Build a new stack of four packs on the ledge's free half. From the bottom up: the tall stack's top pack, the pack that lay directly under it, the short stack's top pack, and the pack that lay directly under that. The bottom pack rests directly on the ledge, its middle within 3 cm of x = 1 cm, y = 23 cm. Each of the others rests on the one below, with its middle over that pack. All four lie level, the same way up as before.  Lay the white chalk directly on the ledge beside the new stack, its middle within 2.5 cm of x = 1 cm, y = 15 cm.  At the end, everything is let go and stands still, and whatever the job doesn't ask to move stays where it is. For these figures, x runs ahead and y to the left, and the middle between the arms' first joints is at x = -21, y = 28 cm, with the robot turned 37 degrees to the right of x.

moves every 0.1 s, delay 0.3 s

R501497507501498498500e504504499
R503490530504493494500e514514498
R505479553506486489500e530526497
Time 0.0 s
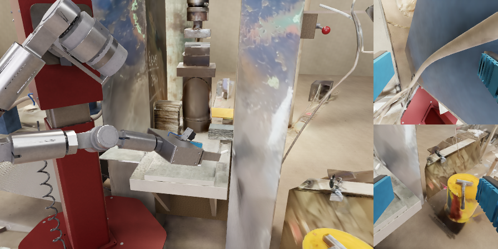C522 R514597430577539551556498417074e400560359 L388526602548583528584465459074e338509620

R502470572506479483500e545534497
R495465584506474479500e558537498
R486466586504471477500e568535501
R478473580501469476500e574528503
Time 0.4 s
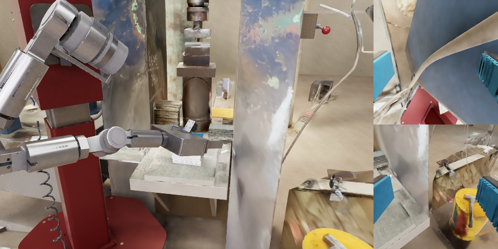C522 R517591444573527562566494425074e409567358 L388526602548583528584465459074e338509620

R474485570497469475500e576519505
R475499555493472477500e574509505
R481510539490476481500e566501505
R489517525489481483500e554496505
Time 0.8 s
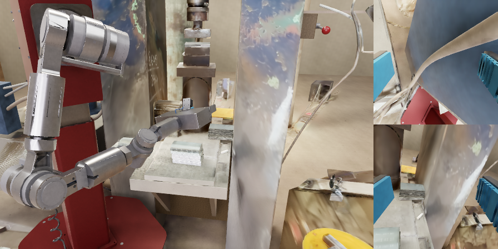C522 R511579478545504589586470458074e436579358 L388526602548583528584465459074e338509620

R496518514491487486500e539494504
R498512507494492493500e523495502
R497505504498496498500e509498502
R496502502
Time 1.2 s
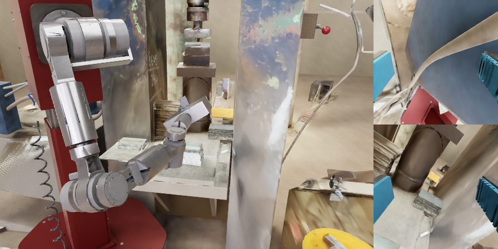C522 R506583492517508598582444490074e462581360 L388526602548583528584465459074e338509620

R496502502
R496502502
R495502502
R495501502
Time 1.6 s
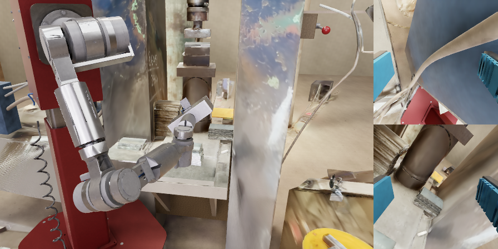C522 R506585493513511599579439496074e467579360 L388526602548583528584465459074e338509620

R497501501
hold
hold
hold
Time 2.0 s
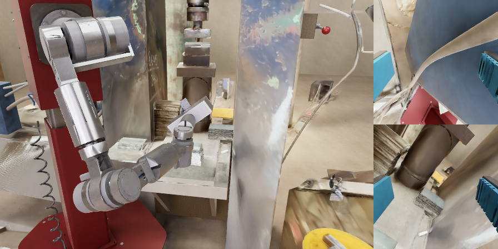C522 R506585493513511599580439496074e467580361 L388526602548583528584465459074e338509620

R498501504e503500502
R495501514500497500500e507504512
R489502528500493500500e511510525
R482503542500490499500e515512539
R475503554500487498500e520512550
R468502562498483497500e524508560
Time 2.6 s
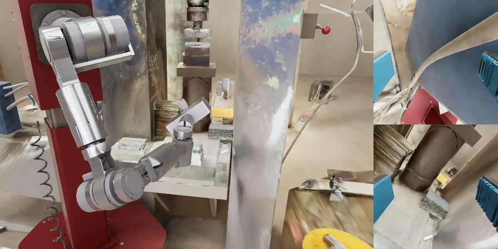C522 R503587498509512599580440500074e469581365 L388526602548583528584465459074e338509620

R461502567496481495500e527501569
R457503568493480492500e527492574
R455504564490480490500e526482578
R458506558487481487500e523472577
